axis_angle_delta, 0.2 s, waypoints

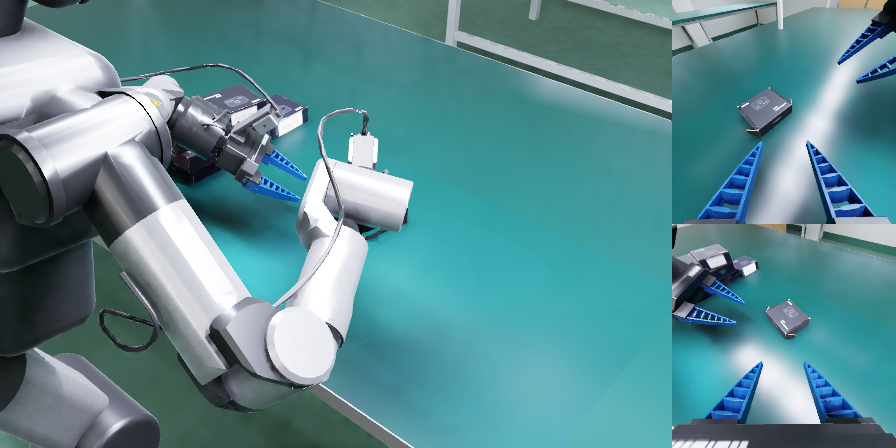R 424 -211 123, 58 46 -67, 63 -78 0, 60. L 462 -31 87, 47 -73 -50, -84 -54 0, 60. Camera -356 -857 878, 60 53 -60, 67 -75 0

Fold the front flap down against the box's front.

done
